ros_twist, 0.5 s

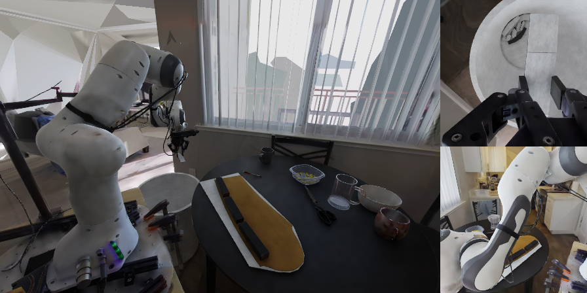R 421 491 130, 1 -1 -100, -100 9 -1, 31. Camera 57 -507 627, 52 76 -39, 83 -56 0

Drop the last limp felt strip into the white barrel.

twist: {linear: {x: -0.001, y: 0.000, z: 0.000}, angular: {x: 0.00, y: 0.00, z: 0.00}}
gripper: {position: 0.000}
